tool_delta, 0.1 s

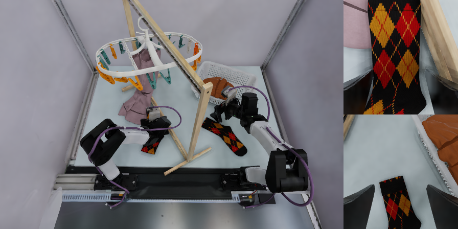R 222 820 517, -60 47 65, 74 2 67, 85. L -108 948 478, -11 64 76, 99 1 14, 84. Camera 967, -1 86 51, 100 2 0

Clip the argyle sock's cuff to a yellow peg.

R500500500500500500501 L495497500501498502501
